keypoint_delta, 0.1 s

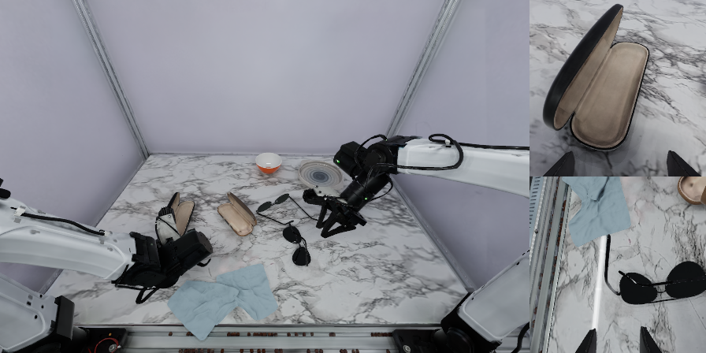R 156 430 309, -57 79 -25, -8 24 97, 32. L -245 527 344, -23 53 82, 94 -8 32, 71. Camera 571, 1 64 77, 100 -1 0

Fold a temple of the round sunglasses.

R500500500500501504500499496 L502473505514539467526500514
